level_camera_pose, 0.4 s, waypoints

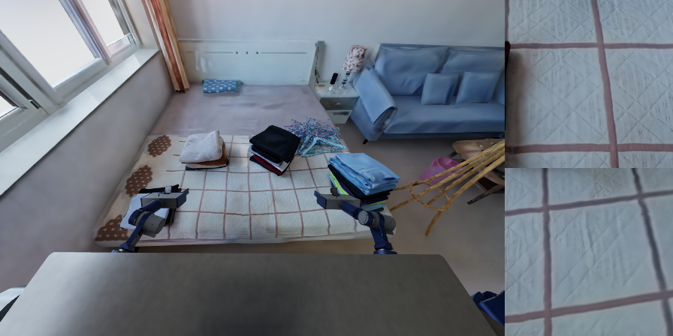R 391 736 452, -1 68 73, 100 2 -1, 86. L -371 730 455, 2 66 75, 100 -3 -1, 86. Base. Camera 1000, 1 76 65, 100 -2 0
R598684363499568573600502499086 L407683364502566575600497499086 B500500500

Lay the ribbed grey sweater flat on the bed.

B508518502
